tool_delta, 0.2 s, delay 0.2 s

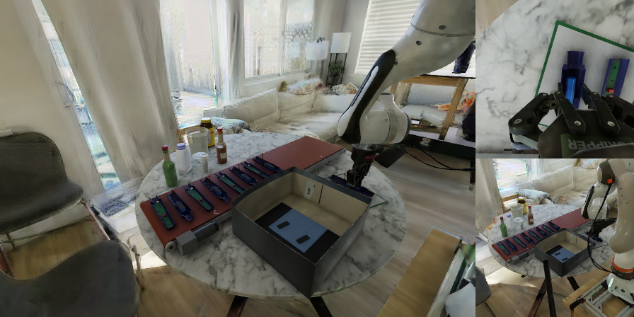R 432 486 677, 1 100 0, -79 1 -61, 37. Camera 510, -1 46 89, 100 3 0

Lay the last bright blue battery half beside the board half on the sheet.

R506502502499499500463
